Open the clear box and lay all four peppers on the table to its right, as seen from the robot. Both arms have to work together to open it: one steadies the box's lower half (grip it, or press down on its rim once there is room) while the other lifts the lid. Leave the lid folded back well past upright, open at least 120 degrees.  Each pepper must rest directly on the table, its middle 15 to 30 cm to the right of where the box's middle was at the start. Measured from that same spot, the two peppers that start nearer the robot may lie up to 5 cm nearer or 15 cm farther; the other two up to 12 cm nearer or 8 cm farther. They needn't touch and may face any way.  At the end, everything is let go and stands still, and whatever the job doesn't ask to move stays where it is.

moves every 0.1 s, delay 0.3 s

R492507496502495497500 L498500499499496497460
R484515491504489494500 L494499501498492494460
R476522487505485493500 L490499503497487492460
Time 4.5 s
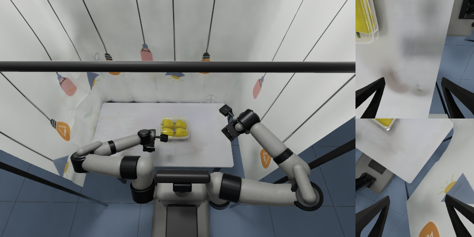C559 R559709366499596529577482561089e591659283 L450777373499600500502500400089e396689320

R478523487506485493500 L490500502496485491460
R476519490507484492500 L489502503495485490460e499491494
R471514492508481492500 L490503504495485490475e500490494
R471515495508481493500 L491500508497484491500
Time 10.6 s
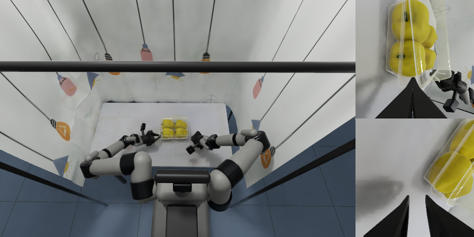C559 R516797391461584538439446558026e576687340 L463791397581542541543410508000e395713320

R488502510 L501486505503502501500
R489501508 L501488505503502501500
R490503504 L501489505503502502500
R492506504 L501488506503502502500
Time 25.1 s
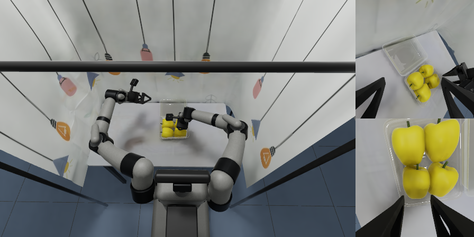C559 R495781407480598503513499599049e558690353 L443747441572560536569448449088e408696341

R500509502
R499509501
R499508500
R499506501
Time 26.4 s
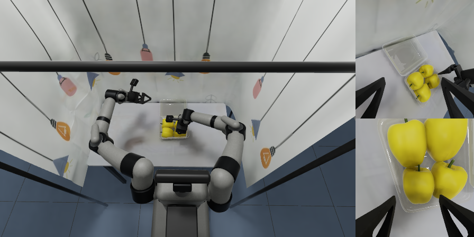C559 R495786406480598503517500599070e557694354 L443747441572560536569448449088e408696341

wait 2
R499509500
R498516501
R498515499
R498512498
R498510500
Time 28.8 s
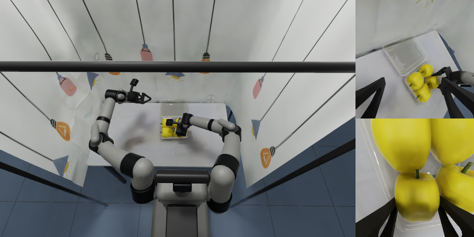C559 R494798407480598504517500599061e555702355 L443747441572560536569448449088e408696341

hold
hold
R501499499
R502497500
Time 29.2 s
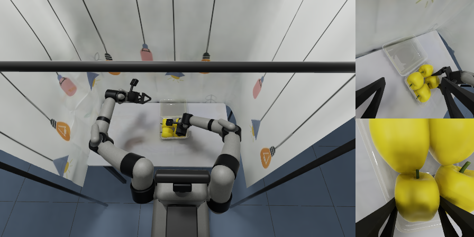C559 R494798407480598505517499599061e555702355 L443747441572560536569448449088e408696341

R502490500
R502484502
R504472503
R505465504
R505463505
R505464506
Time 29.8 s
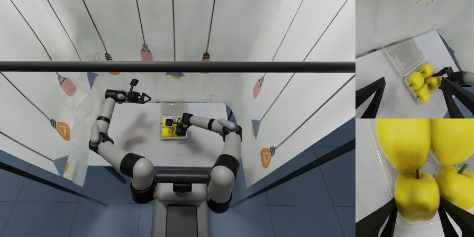C559 R494795406480598505516499599061e556700355 L443747441572560536569448449088e408696341

R504477504
R503489503
R502496501
R502497500
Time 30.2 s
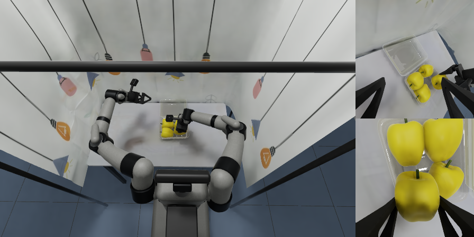C559 R495784407480598505515498599061e558693354 L443747441572560536569448449088e408696341

R502497500
R501497501
R500498500
hold
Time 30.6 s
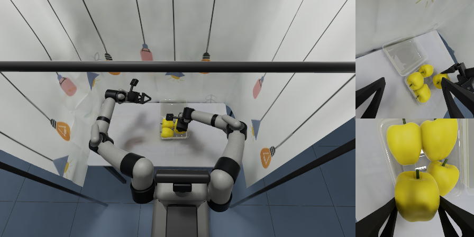C559 R496782407480598505516498599061e558691354 L443747441572560536569448449088e408696341

hold
hold
hold
R511500505
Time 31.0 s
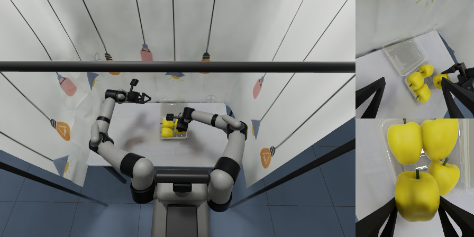C559 R496782407480598504516499599061e558691354 L443747441572560536569448449088e408696341

R521500510
R530500515
R535500518
R536501516
R535501515501499499490
R534501515
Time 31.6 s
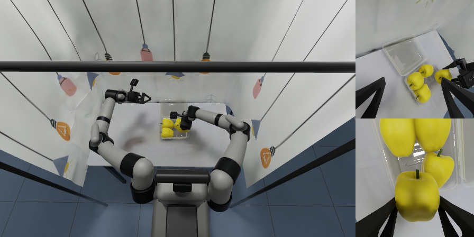C559 R503781411479598504517500599061e561690352 L443747441572560536569448449088e408696341

R534502515
R535502515500499499490
R535502514
R534501514500498500490
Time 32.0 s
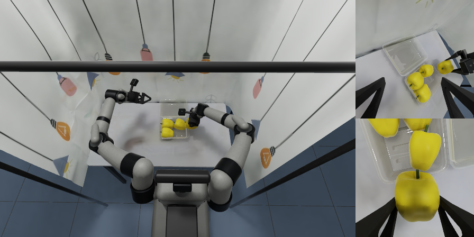C559 R516781417479598504516499599061e565688350 L443747441572560536569448449088e408696341

R534501514
R534502515
R533502515
R532503514
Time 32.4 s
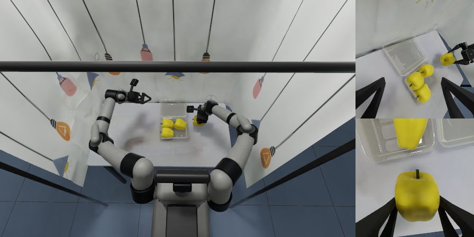C559 R529781422480598504514499599061e568688349 L443747441572560536569448449088e408696341

R532505514
R529514512500499500490
R523522509
R510519502
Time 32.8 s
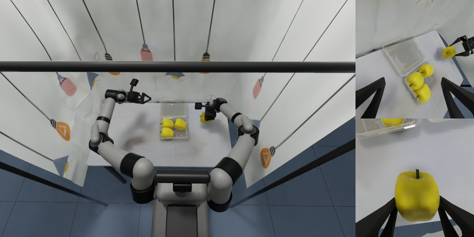C559 R542781428480598504514499599061e569690349 L443747441572560536569448449088e408696341

R498519500499497500490
R494518501500497500490
R497518502
R499518500
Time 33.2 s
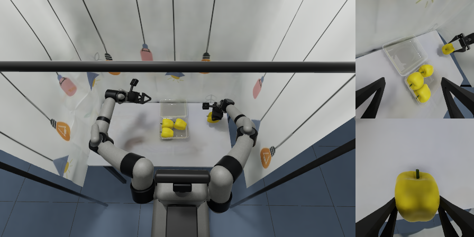C559 R552788431480598504516499599061e569695350 L443747441572560536569448449088e408696341

R498515501
R496510502
R495508503
R496508503
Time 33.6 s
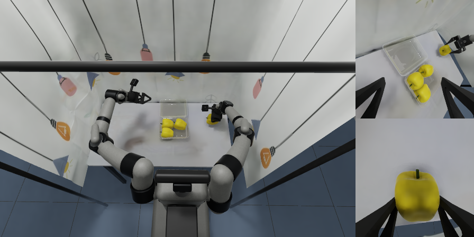C559 R553794431481598503515500599061e567699351 L443747441572560536569448449088e408696341

R497508503
R497509503
R497506503
R496504502501498500515
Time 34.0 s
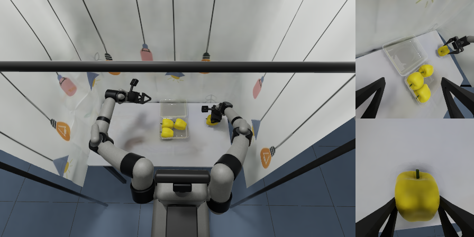C559 R553797431480598502515501599061e566701352 L443747441572560536569448449088e408696341

R496501503502498500515
R496501503502499501514
R497501502
R497502502
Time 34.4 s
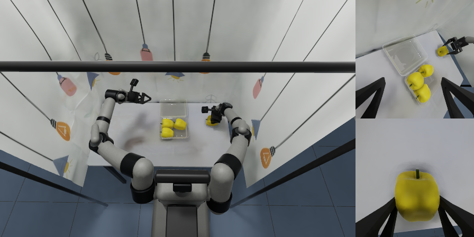C559 R553798431480598502515500599066e565702352 L443747441572560536569448449088e408696341

R498501501
hold
hold
hold
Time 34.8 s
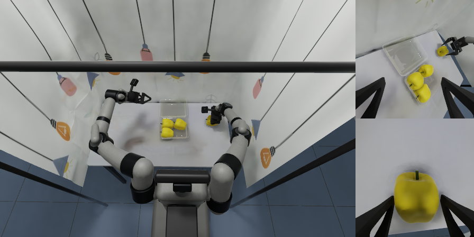C559 R552799432480598503514499599074e565703352 L443747441572560536569448449088e408696341

hold
R500489500
R500478500
R498467500
R505462501
R493472496498504497508
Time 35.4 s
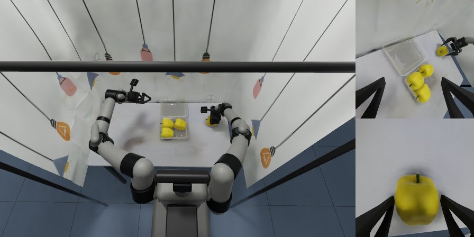C559 R550797431479598504512499599074e565701352 L443747441572560536569448449088e408696341

R479484493497505496508
R469493492498505497505
R463497493499505498500
R464498494499505497500
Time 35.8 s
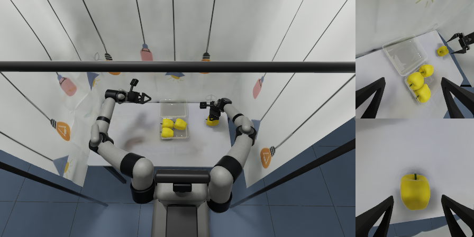C559 R548785432481598505516498599079e567694350 L443747441572560536569448449088e408696341

R466497495499505496500
R464496495500505497500
R462498493499505497500
R464499493499505497500
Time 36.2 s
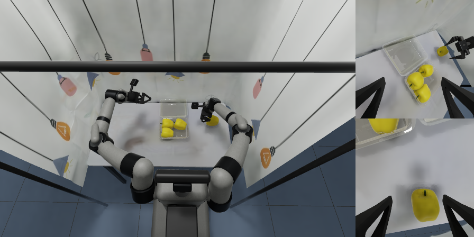C559 R534785429485599504523500597081e563692352 L443747441572560536569448449088e408696341

R463497494499505497500
R463496494499505498500
R462496495499505498500
R464497495499506497500
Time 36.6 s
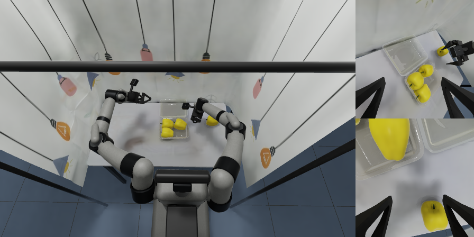C559 R521784427489599504530500595081e556693355 L443747441572560536569448449088e408696341

R467498495499506497500
R476500495499503499500
R482502495499503499500
R486503496499504498500
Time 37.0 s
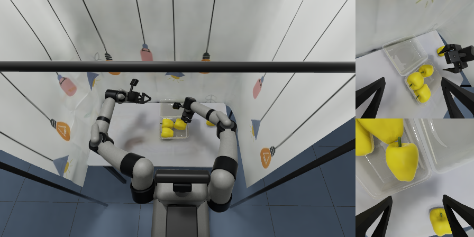C559 R507782425493600504537499593081e547694358 L443747441572560536569448449088e408696341

R488503497499504498500
R484502496499503499500
R492500498
R498504499
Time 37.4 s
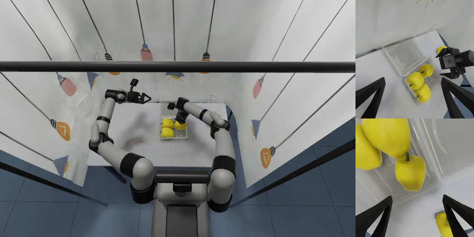C559 R499783424495600504540499592081e540696359 L443747441572560536569448449088e408696341

R501506500
R500508499
R499507500
R500507500
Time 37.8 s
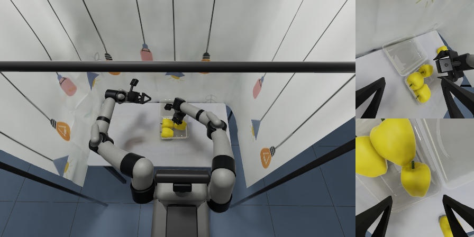C559 R495784423495600503542499591081e537697359 L443747441572560536569448449088e408696341

R500506501
R499504501
hold
hold
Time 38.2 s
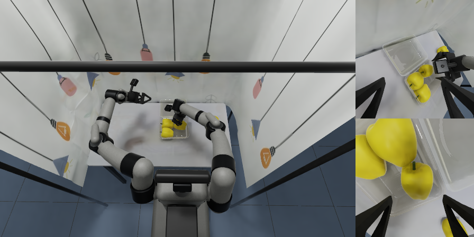C559 R495787423496600502542499591081e536699359 L443747441572560536569448449088e408696341

hold
hold
hold
hold
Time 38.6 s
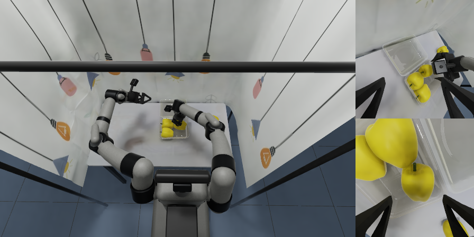C559 R495788423496600502542499591081e535700359 L443747441572560536569448449088e408696341

hold
R498506501
R496512502
R496519500
R497522498
R498519497
R499514498
R498508499
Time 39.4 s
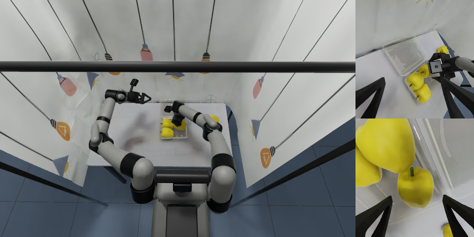C559 R494793424496600503543499590081e533702359 L443747441572560536569448449088e408696341

R499504500
R499502500500500500460
R500501500500500500460
R500501499500500501460
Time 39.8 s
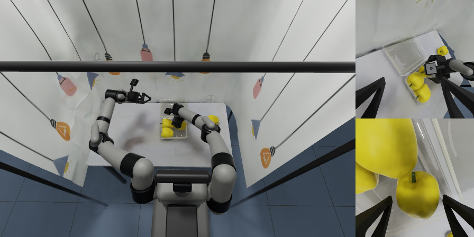C559 R494798423496600503543499590081e531706359 L443747441572560536569448449088e408696341

R500500499500499501460
R500499499500499500460
R504498499499500500460
R506491498
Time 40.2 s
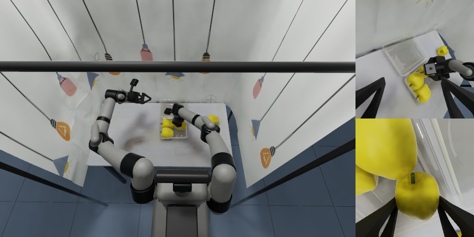C559 R493798424496600503542499591060e531706359 L443747441572560536569448449088e408696341

R506485497
R506474498
R507468498
R508466499
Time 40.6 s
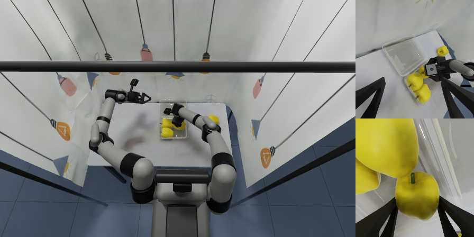C559 R493796423494600503541500591060e533705359 L443747441572560536569448449088e408696341

R508468498
R507483497
R505495497
R504501496
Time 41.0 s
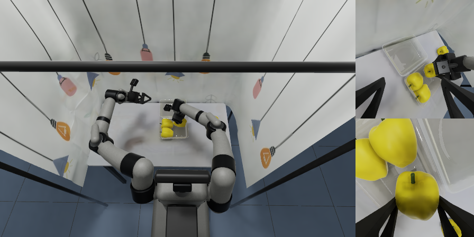C559 R494785423494600504541499591060e537698359 L443747441572560536569448449088e408696341

R503502496
R503502496
R502502496
R502501497
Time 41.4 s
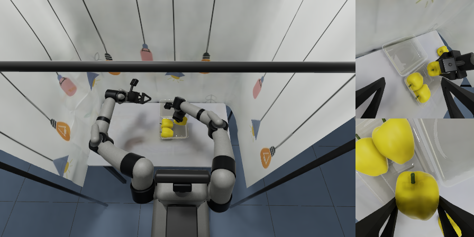C559 R495781424495600505541498591060e538696359 L443747441572560536569448449088e408696341

R501501498
hold
hold
hold
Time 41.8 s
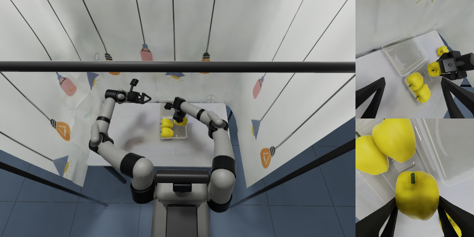C559 R495781423495600504541499591060e539695359 L443747441572560536569448449088e408696341

R512500497500496499490
R524500494500492498490
R535499494501490499490
R538496497502489499490
R539496496501488499490
R539497495501488498490
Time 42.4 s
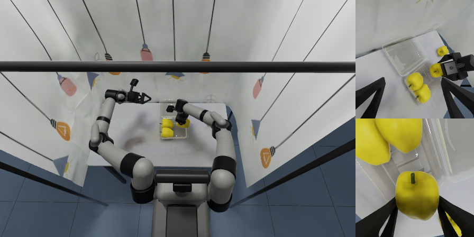C559 R501783419497600501534500594060e544694358 L443747441572560536569448449088e408696341

R538496496501488498490
R537496495501488498490
R536496495501488499490
R537496494501488499490
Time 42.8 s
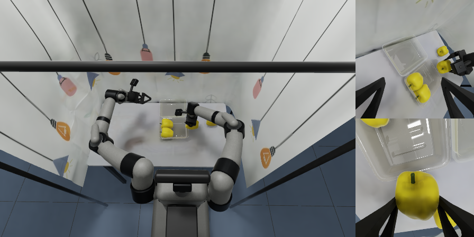C559 R516783416498600501519499598060e556688354 L443747441572560536569448449088e408696341

R537496494501488499490
R537496494501488498490
R536497495501487498490
R536498494501487498490
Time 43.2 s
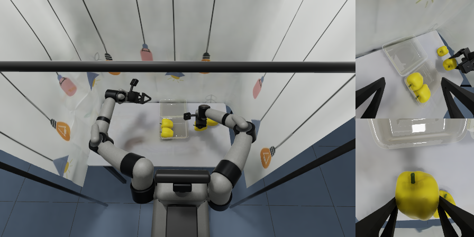C559 R530783413500600501502499600060e565683348 L443747441572560536569448449088e408696341

R533507494501488499490
R529514495501490499490
R516511498501494500490
R509515500
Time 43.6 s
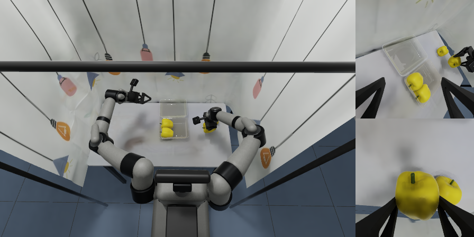C559 R544783409503600501484499599060e571680343 L443747441572560536569448449088e408696341

R502517504
R502518504
R498516502
R494512504502497501490
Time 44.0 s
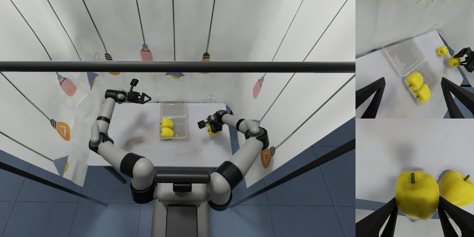C559 R552788407504600501479500598060e574682341 L443747441572560536569448449088e408696341

R495509505
R495507505
R495506505
R495507505
